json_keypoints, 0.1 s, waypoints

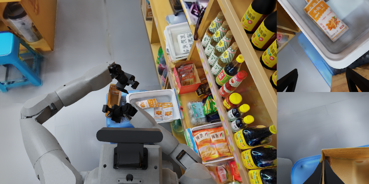R 422 178 57, 6 68 -73, 99 -12 -3, 3. L 571 43 163, -11 -37 -92, -85 51 -11, 71. Camera 27 -33 1287, 42 2 -91, 1 -100 -2
{"right": {"points": [414.8, 96.3, 143.9, 410.7, 179.9, 57.1, 433.3, 177.1, 56.4]}, "left": {"points": [584.4, 87.9, 273.4, 532.3, 66.4, 158.0, 610.3, 19.6, 167.8]}}

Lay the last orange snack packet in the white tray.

{"right": {"points": [415.2, 95.5, 142.7, 412.3, 179.5, 56.5, 432.1, 177.1, 55.8]}, "left": {"points": [580.7, 111.2, 272.0, 531.1, 84.9, 156.5, 612.4, 44.1, 167.2]}}
